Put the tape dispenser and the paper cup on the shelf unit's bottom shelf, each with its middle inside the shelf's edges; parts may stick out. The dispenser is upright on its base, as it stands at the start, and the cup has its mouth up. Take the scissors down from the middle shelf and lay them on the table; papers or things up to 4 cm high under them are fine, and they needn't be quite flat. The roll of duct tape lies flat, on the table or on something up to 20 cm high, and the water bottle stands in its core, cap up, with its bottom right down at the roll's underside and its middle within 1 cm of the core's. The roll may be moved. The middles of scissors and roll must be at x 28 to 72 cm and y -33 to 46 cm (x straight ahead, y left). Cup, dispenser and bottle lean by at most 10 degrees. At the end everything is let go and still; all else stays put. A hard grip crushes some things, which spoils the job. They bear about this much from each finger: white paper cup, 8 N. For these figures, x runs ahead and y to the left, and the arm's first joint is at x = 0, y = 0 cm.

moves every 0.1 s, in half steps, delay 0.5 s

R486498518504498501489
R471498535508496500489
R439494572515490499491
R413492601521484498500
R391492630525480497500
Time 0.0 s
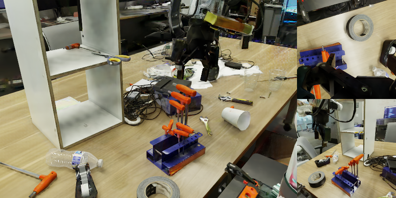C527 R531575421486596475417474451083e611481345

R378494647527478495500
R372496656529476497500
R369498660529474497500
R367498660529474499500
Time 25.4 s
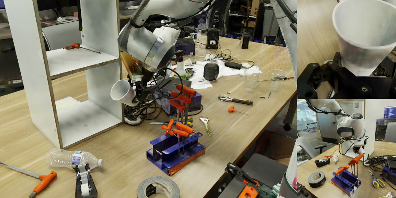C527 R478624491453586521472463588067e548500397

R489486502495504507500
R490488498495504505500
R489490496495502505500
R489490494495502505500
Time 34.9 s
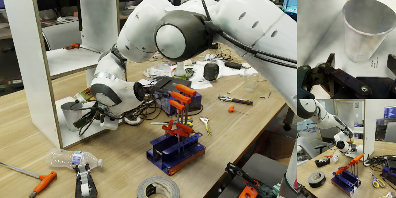C527 R430643485427557538543496590083e527529401

R539490412505434466500
R540490410509432463500
R540488408514434460500
R538488408519436457500
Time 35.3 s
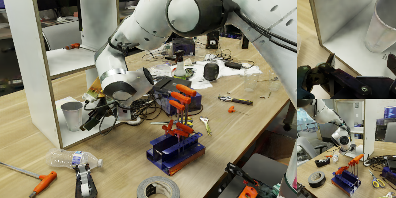C527 R436640473426566516512490599083e532518401

R534488409525438454500
R532488410530440453500
R529488412536442452500
R529488416540444453500
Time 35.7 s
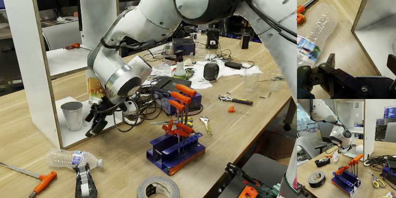C527 R441639459436577493473486595083e535512397

R526488419543444455500
R523486425546446460500
R520486430550444465500
R516486436553444469500
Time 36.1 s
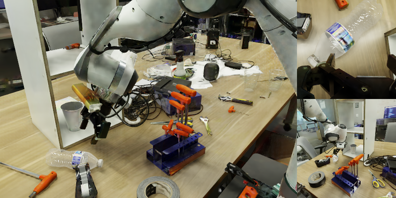C527 R445638444458590485438484577083e535507388

R512488439556442476500
R507488440559442481500
R504488440560440487500
R498488438559438491500
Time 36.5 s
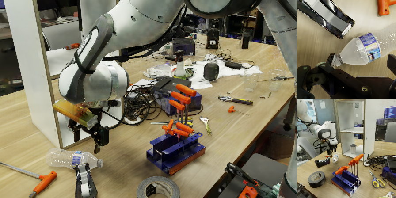C527 R449638428483598495414488549083e533503374

R493492444556438497500
R488498449555440500500
R482504468548452503500
R475508481540462506500
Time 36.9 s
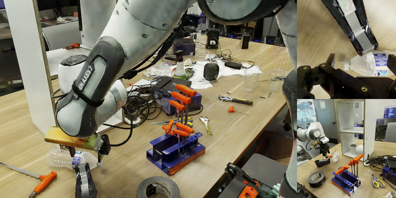C527 R453639414496598519401494511083e534502356

R467500500529476508500e490542435
R460490515520486510500
R457482522514494511500
R457476520510498510500
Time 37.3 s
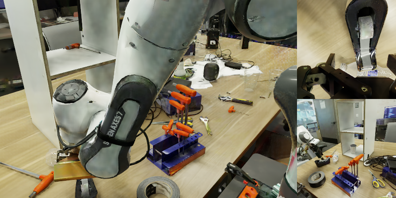C527 R456640403492593537402499481083e536502342

R459476514508498510500
R457478510506498509500
R462482507507498507500
R471488504505500505500
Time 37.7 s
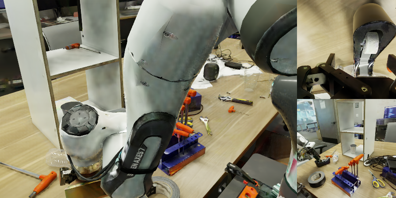C527 R457643400488588546405503469083e536506332

R481496502
R491502502
R500504502
R502502502
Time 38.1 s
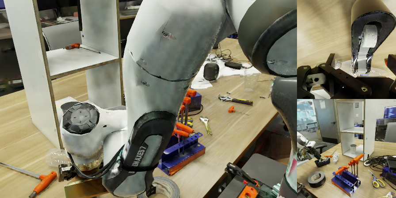C527 R455641401485587547405501468083e536506332

hold
hold
hold
hold
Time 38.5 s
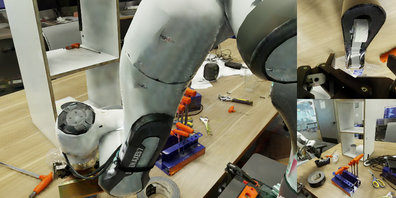C527 R452640402483586549405499468083e535507331

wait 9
R504512499
R504526501498504500500
R504540503
R504552503
R501560506
R496564509
R490566510
R486566511
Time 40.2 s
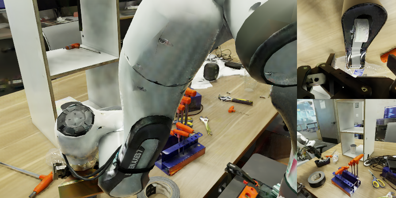C527 R452641402484586549405500468083e534508331

R484554511
R484540511
R484528509
R486522508
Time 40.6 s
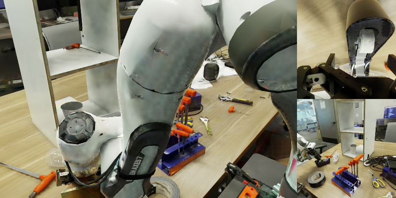C527 R454646401486586548405501470083e533510331

R489520506
R489520506
R491520506
R493516507
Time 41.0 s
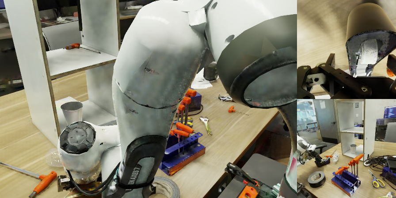C527 R454651402486586549405502470083e530514330

R495510505
hold
hold
R501496496
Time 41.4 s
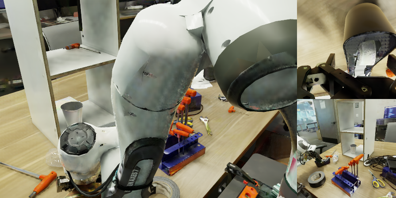C527 R453652402485586548405500470083e529516330

R503494496
R505496497
R505496497
R505496497
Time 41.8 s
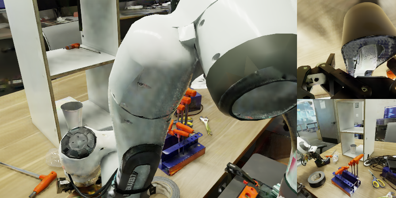C527 R452654403484586549405500470083e528518330

R505496497
R505496497
R505496497
R505496497
R505496497
R505496497
R504496499
R506498499
R506498499
R504500499
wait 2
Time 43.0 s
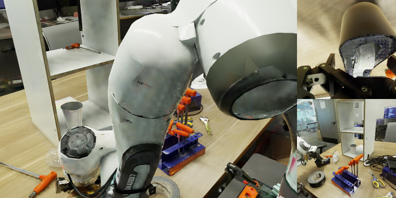C527 R451654403484586549405499470083e528517330

hold
hold
hold
R499498504500500498460
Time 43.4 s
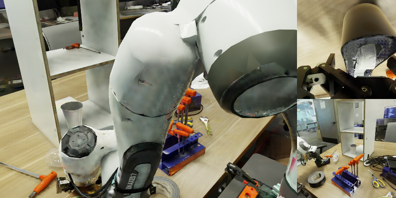C527 R452654402484586548405499470083e528517330

R499498504500500498460
R499498504500500498460
R500498502500500498460
R500498502502500498460
R498498502502500500460
R498498502502500500460
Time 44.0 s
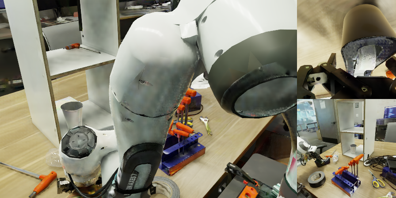C527 R452654402484586548405499470070e528517330

hold
hold
hold
R495500503
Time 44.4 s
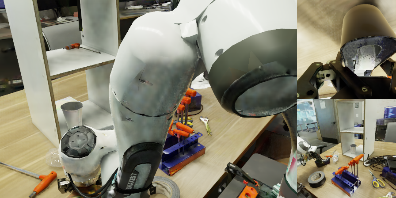C527 R452653402485586549405500470060e528517330

R495500503
R495500503
R495500503
R495500503
R495500503
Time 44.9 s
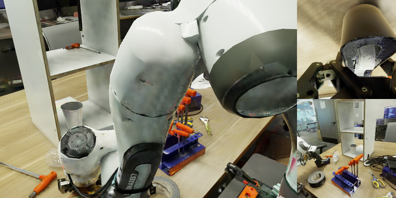C527 R453653402485586549404500470060e528517330

R496500501
R496500501
R494500499
R494500499
R494500499
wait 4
R500478500
R500454500
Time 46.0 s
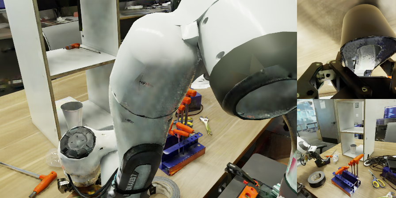C527 R452653402485586549405500470060e528517330

R496416497496496499490
R498388491492494498490
R499368514483484493490
R503358539476476489490
R521390594476478487490
R532424641480482490490
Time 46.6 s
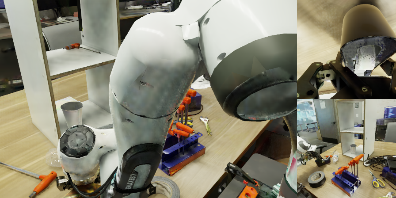C527 R450650404483584551405498470060e530515330

R541464665485488491490
R538492670493490493490
R522508661497492495490
R505516652501490496490
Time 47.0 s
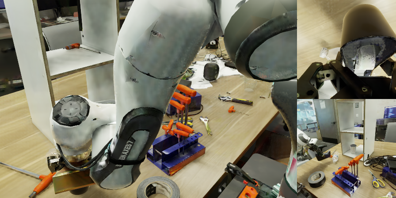C527 R446635408480586548406498465060e534507336

R493518623502490498490
R485518599502490498490
R481514555502492498490
R477510522500492500490
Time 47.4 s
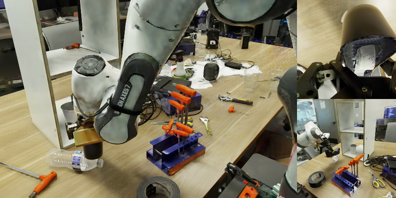C527 R454629438483589543407500463060e535500358

R478504500498492500490
R479500492498492500490
R485496493498492500490
R488496498498494500490
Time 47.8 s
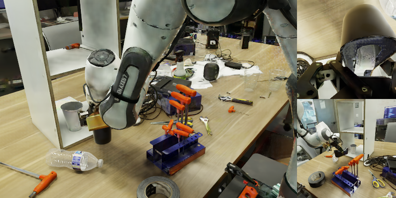C527 R456631457484588544407502463060e532503369

R492496500
R496496501
hold
R503498496
